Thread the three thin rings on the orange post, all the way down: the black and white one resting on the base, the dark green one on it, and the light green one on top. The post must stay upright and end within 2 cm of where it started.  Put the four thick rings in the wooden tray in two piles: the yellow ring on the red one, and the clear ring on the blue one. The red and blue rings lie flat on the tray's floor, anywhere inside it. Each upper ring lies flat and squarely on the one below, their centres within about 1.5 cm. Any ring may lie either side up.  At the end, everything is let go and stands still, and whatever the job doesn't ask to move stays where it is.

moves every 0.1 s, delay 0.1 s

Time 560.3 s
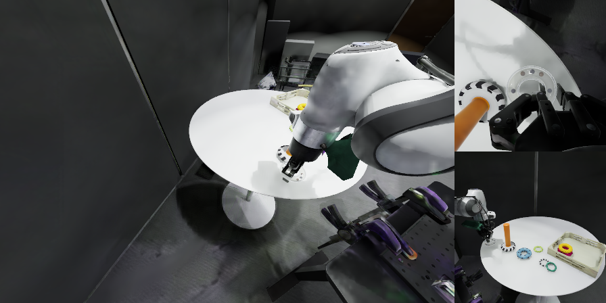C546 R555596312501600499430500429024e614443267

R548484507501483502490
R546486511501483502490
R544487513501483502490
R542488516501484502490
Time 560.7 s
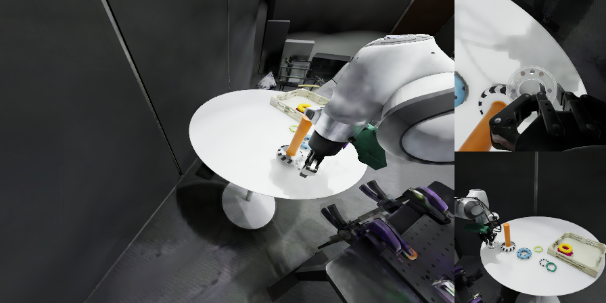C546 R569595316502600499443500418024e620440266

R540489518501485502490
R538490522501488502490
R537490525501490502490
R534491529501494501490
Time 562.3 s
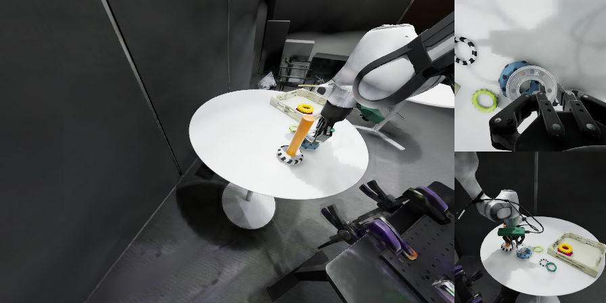C546 R593594354501600501460501408024e626445280

R498505515
R498505510
R498505507
R499506505
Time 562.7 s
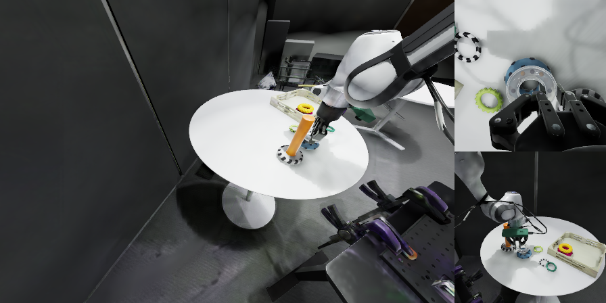C546 R592597358501600501460501408024e625448284

R499506505
R499507505
R499505505
R499503504
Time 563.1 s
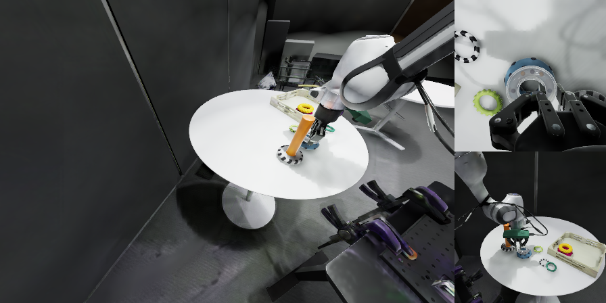C546 R592599359501600500460500408024e624450286

R499500504
R499498503
R499497503
R499497503
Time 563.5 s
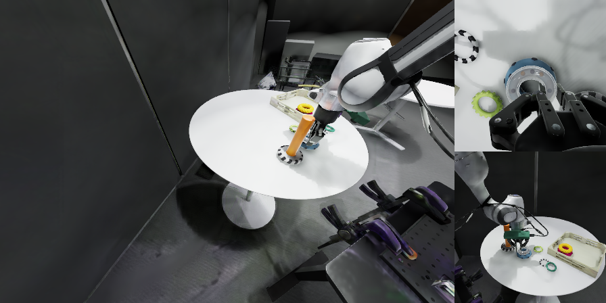C546 R592600359501600500460500408024e624450287

R499497502
R498498501
R498498499
R498499498
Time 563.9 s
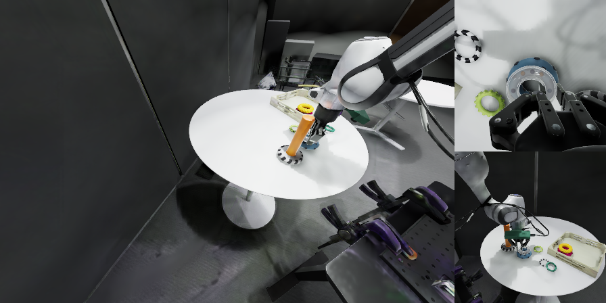C546 R593600360501600500460500408024e624450287

R498499498
R499499498
hold
hold
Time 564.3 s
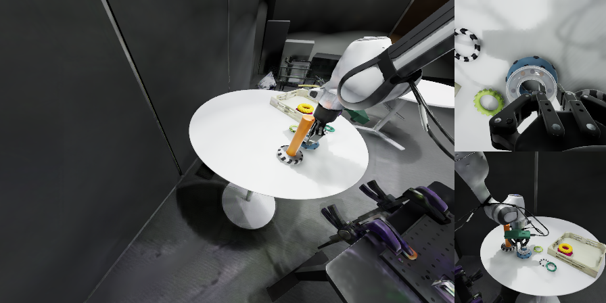C546 R592600360500600500460500408024e624450287

hold
R500499499500500500527
R500499499500500500527
R500503498500500500527
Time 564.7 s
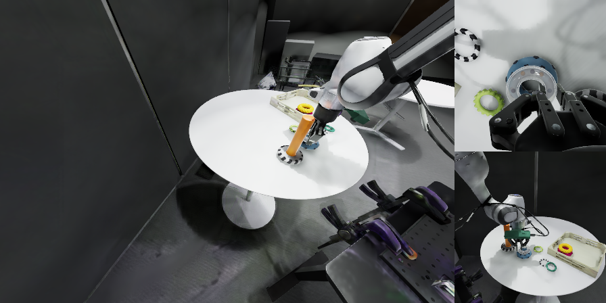C546 R592600360500600500460500408028e625450287

R501507497500500500519
R501512496500500500509
R501515496
R500517497
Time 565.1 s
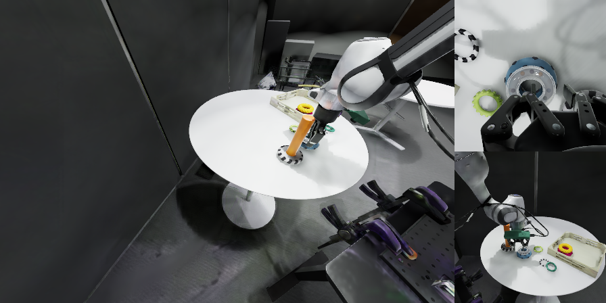C546 R592600359500600499460500408051e624451287

R499517498
R499514499
R499513500
R499513501
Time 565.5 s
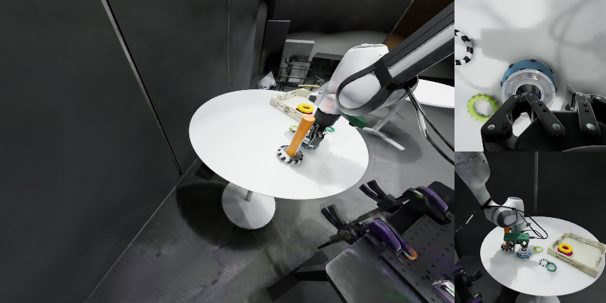C546 R592604358500600499460499408051e624452288

R499512501
R499511501
R499509501
R499507502
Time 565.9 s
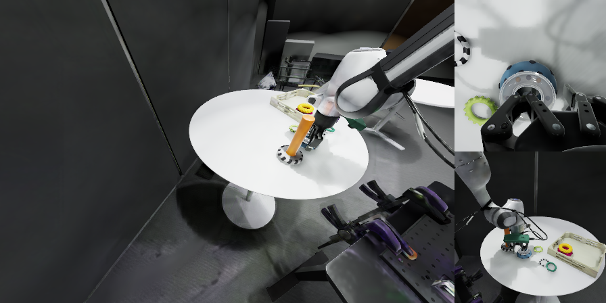C546 R593605358500600499460499408051e624453289

R499506502
R498505502
R499505502
R499504501501500500460
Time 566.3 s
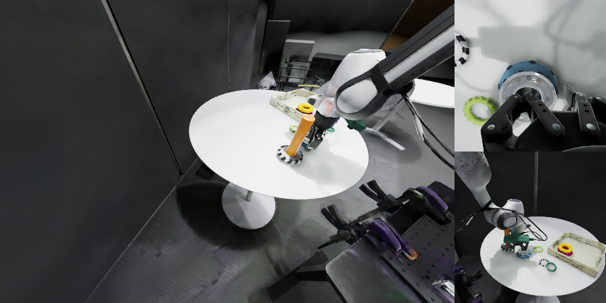C546 R592606358500600500460500408051e623453290

R499503501500500500460
R499501501500500500460
R499500501500500500462
R499499501500500500468
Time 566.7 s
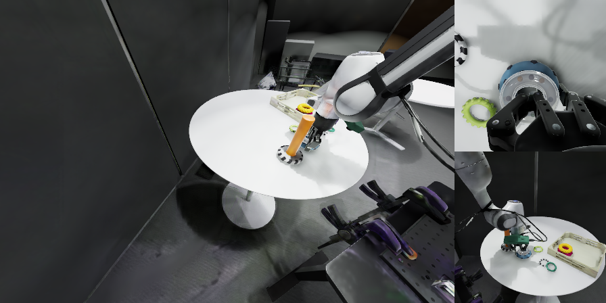C546 R592607358500600500460500408033e623454290

R499499501500500500468
R500496500500500500468
R502493498
R505484502
R508475505
R513464516500501499490
R519456524
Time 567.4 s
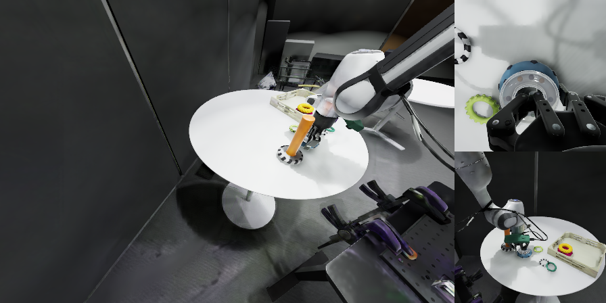C546 R592605360499600501460500408032e624453290

R523455530499501499490
R525458532
R526464532498501500490
R526469531
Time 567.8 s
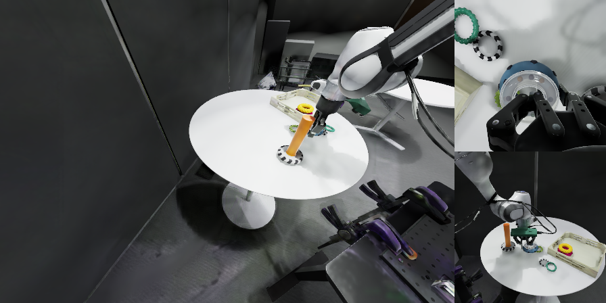C546 R597594370500600502459501409032e627451288

R526473532498502500490
R526476533
R525480535
R525484537
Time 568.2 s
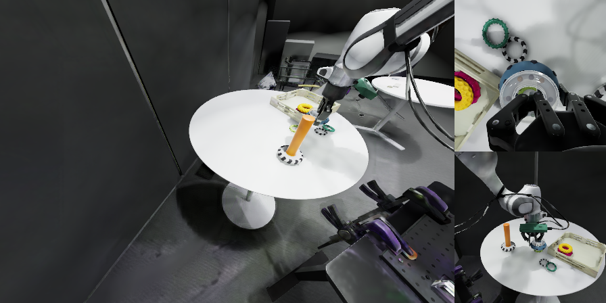C546 R604587380500600502457501410032e630450289

R525490539498501500490
R526494540
R526498541498501500490
R526500542498501500490
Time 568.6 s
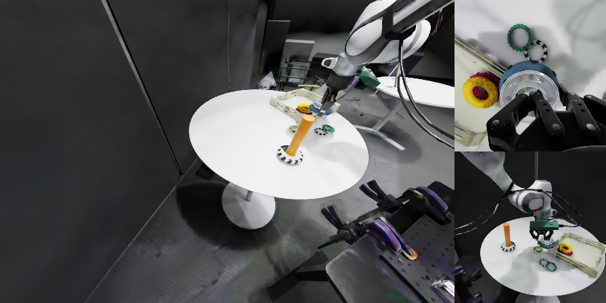C546 R611582391500600502456502410032e632453292

R526501543498502500490
R525502544
R525503544
R525504545
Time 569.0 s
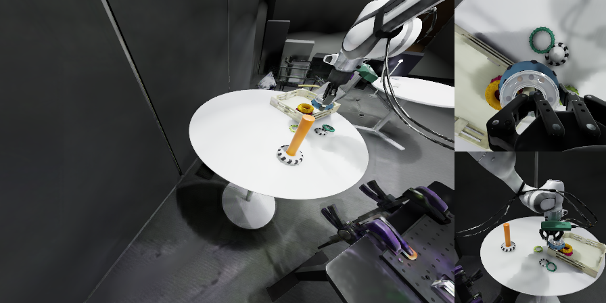C546 R618582403500600502454502411032e634459299

R526505545498501500490
R526506545
R526507546498502500490
R526508546
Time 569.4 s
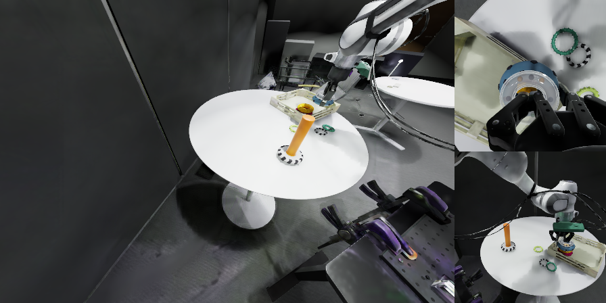C546 R625583415500600501453501412032e636467306

R526510546
R525511544
R519509535
R517510530499501500490
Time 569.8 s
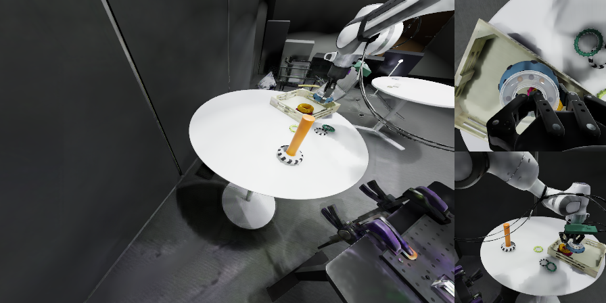C546 R632585426500600501452501412032e639478312

R514510526
R513509524
R513508521
R512507517
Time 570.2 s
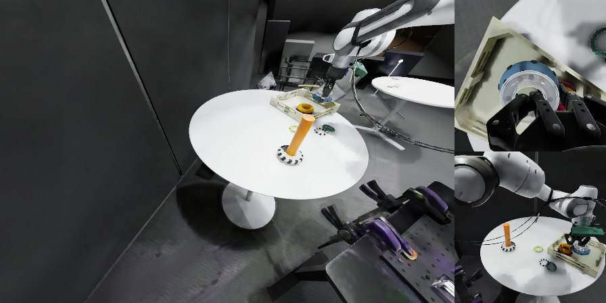C546 R635588433500600501451500413032e640489317

R511507513
R509507510
R508507508
R508508507
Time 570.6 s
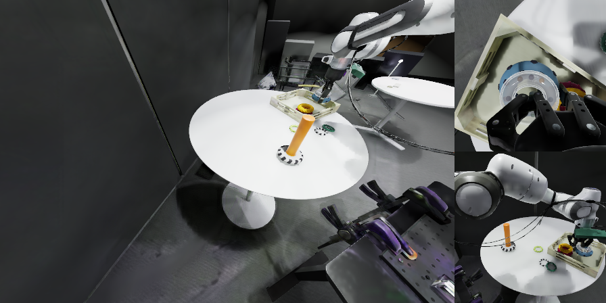C546 R636591436500600501451501413032e641497319

R509508506
R509507505
R508504503
R508501502
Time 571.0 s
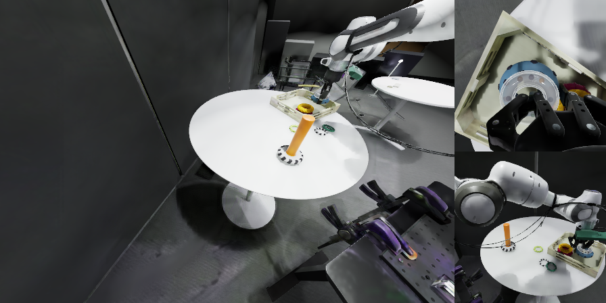C546 R637593438500600501451501413032e641501320

R507499501
R507498500
R507498500
R506499500
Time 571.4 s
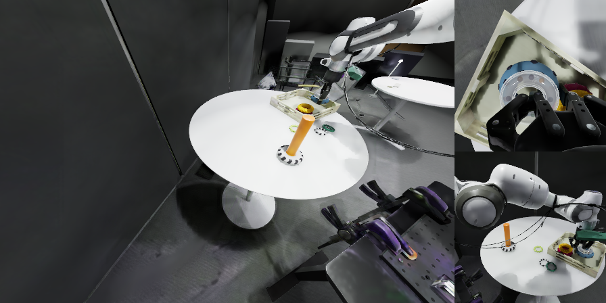C546 R637593438500600501452500413032e641502320

R505500500
R502501500
hold
hold
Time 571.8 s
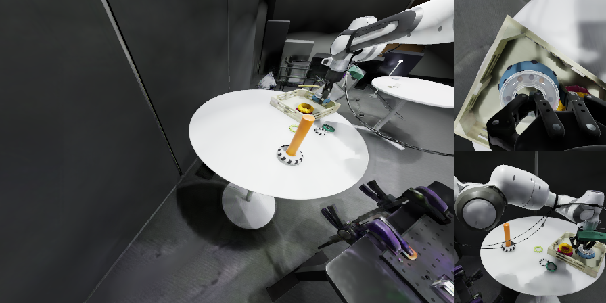C546 R639593438500600500452500413032e642503320

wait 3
R499503499
R500507498
R500516498
R500521498
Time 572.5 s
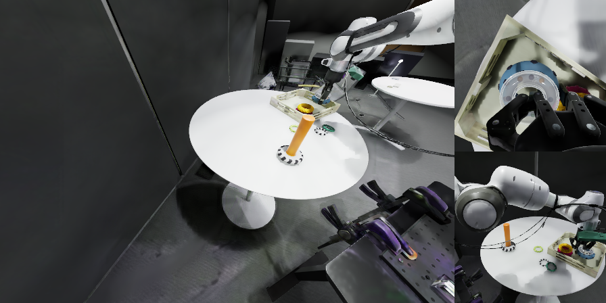C546 R639594438500600499452499413032e642504320

R500524499
R500518502
R500515504
R500512505
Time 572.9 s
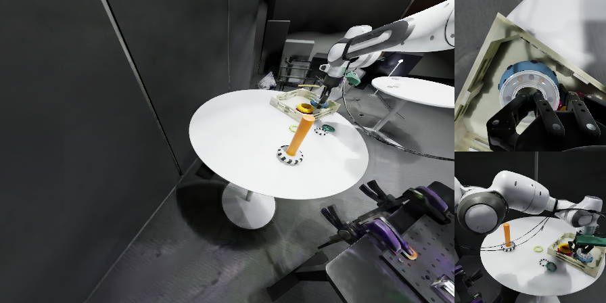C546 R639600436500600498451498413032e642507320

R499511506
R499511506
R499508506
R500509506
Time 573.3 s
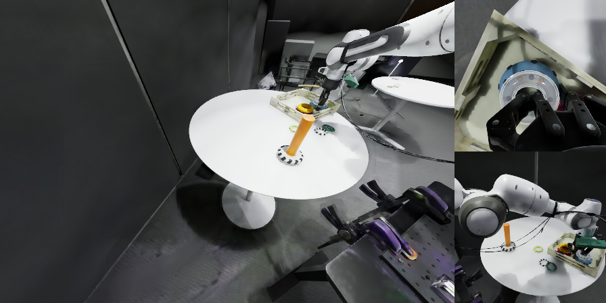C546 R639602436500600498452498413032e642509320

R500509506
R500508506
R500506506
R500504506
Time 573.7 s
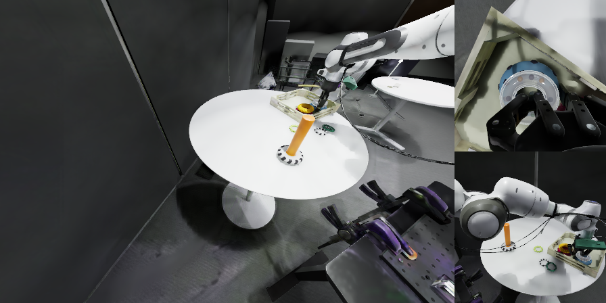C546 R639605436500600498452498413032e642511320

R500502505
R500501505
R500501504
R500502501
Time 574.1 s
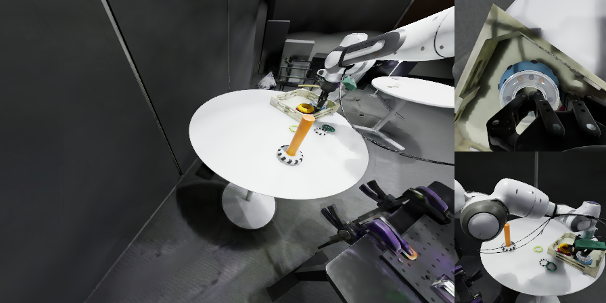C546 R639605437500600499452499412032e642511321

hold
hold
hold
hold
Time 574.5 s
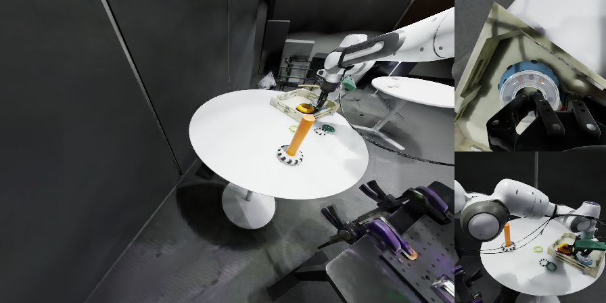C546 R639605438500600500452500413032e642511321

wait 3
R500498499
R500498499
R500497499
R500497499500501500519
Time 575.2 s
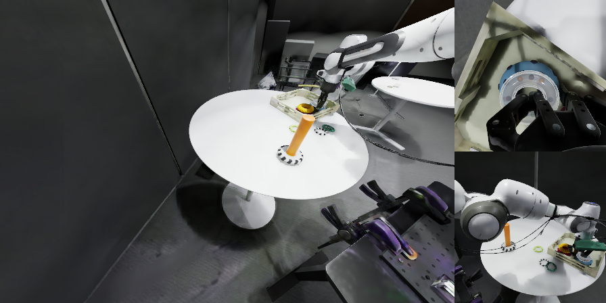C546 R639606438500600500452500413032e642511321

R500497499500501500519
R500493496499500500519e499486499
R500490493499500500512e499476498
R500477492
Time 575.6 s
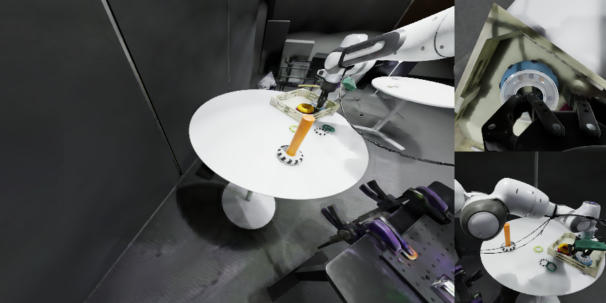C546 R639605438500600500451500413050e642510320

R500465492499499499500
R500454494497494495500
R500448496495488492500
R499458489494486489500
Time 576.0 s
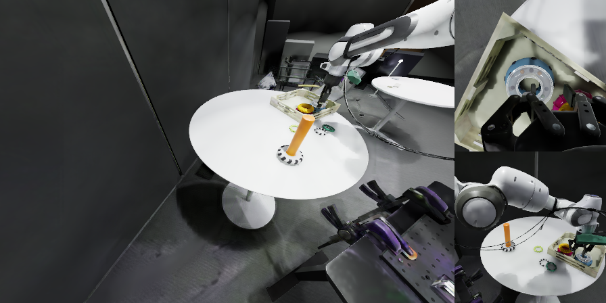C546 R639595437501600500453500412051e641502320

R498471487495485488500
R497486475495483485512
R496495464494481484512
R494498454494479482520
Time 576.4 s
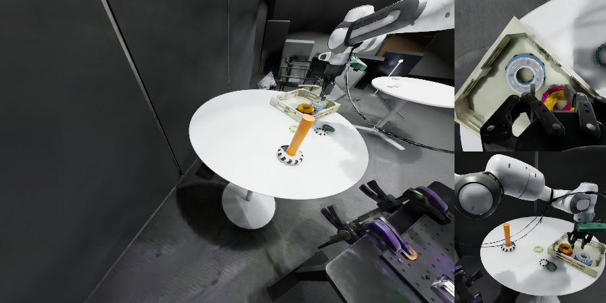C546 R636585434511599497467501406058e637495318

R492497450495477482511
R492496446496477481517
R491495445497476482507
R491495444499476482506
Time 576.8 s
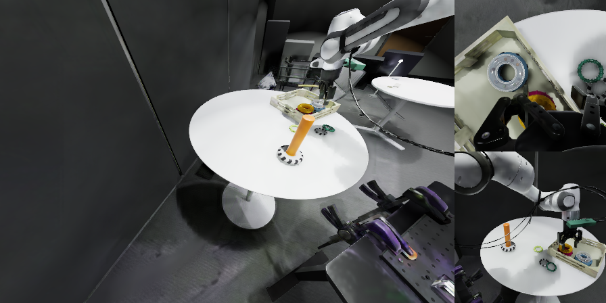C546 R633586423528596496487500401077e629482312

R491495445500476482500
R490496446501476483500
R488496447502477483500
R487498449504477483500
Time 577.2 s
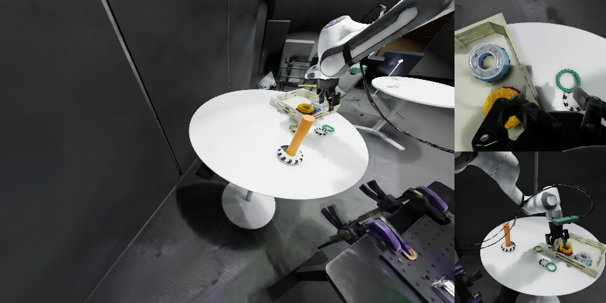C546 R629586408544590503510499400080e622469303

R485499451505477484500
R485504458506478485500
R486508464507479487500
R490506479506484491500
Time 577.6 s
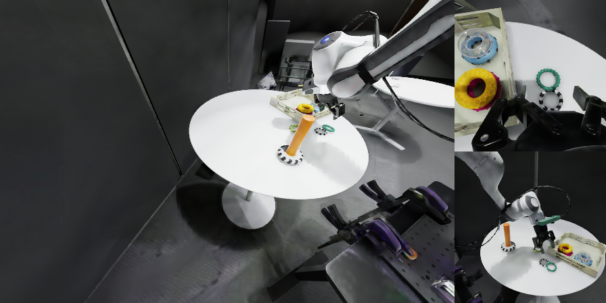C546 R626588393557581516531498405080e616461294

R492510491506487493500
R494512503506488494500
R495513509506489494500
R493514512505490494500
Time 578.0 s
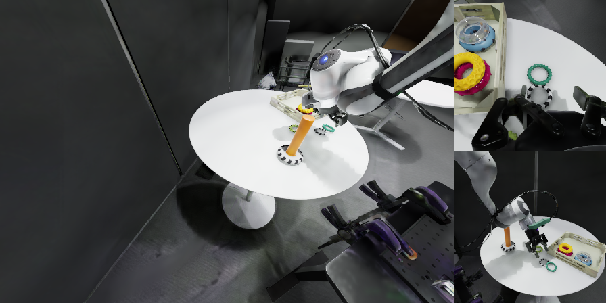C546 R626592387560575526543498410080e613459290

R492512513505492496500
R490512515505493497500
R490511515504494497500
R490511516504495498500
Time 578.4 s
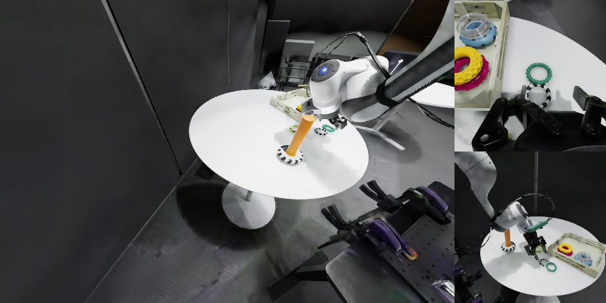C546 R626595386561574530546498411080e611460291

R490512516504495498500
R490512517505495498500
R490512517505495498500
R489509517504495498500
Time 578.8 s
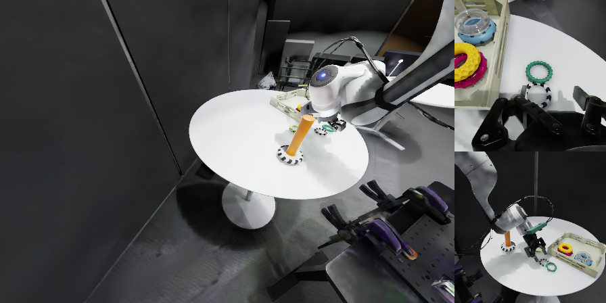C546 R626597386561573531547498412080e610461291

R489506517504495498500
R488504517504496498500
R488503518504496499500
R489502518504496499500
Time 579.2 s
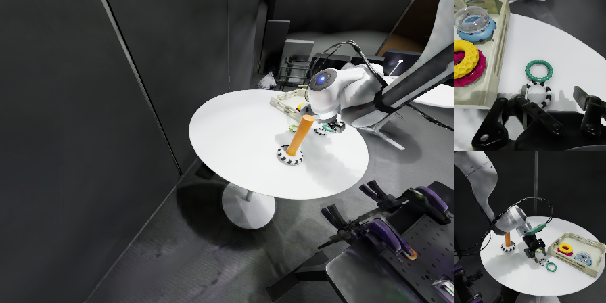C546 R627599385561573531548497412080e609462292

R489502518504496499500
R490503515503497499500
R493504511
R495503506
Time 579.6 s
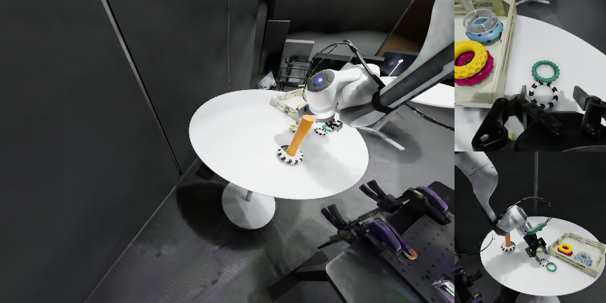C546 R624599389561571535550500414080e608464292

R498502503
hold
hold
R500499498
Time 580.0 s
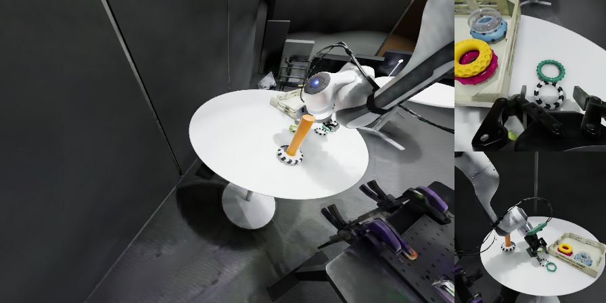C546 R624600391561570536551500414080e607465293

R500499497
R501499497
R501498498
R502498498
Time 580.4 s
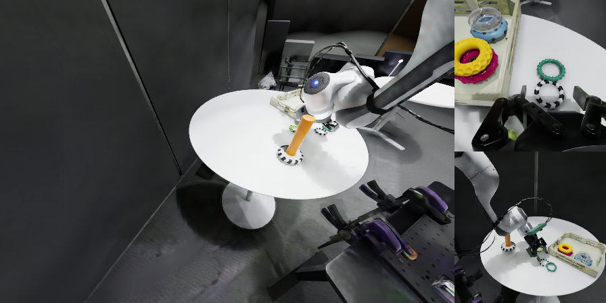C546 R623600390561571536551500414080e607465293

R502498498
R501497498
R500497498
R500497498
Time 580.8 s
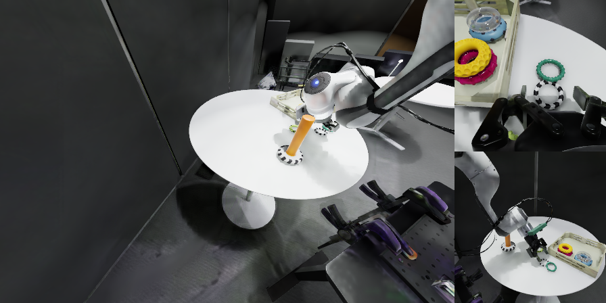C546 R624600390561571536551500414080e608465293

R500498498
R501498498
R501499497
R502499497
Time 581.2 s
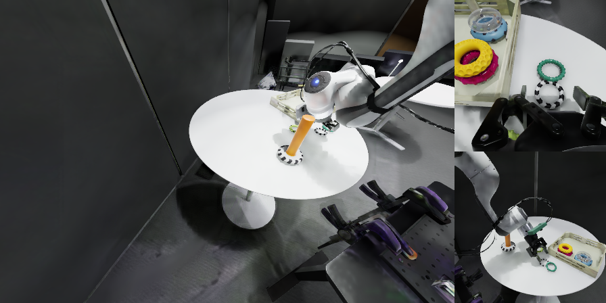C546 R623599390561571536551500414080e608465293

R503504498
R505508500
R505512501
R505515503
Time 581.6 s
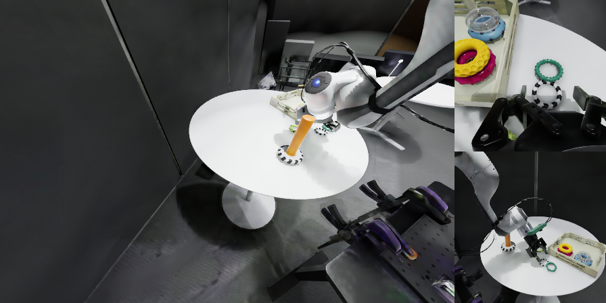C546 R624600389561571535550500414080e608465293

R503517504
R502519505
R500518506
R499519507
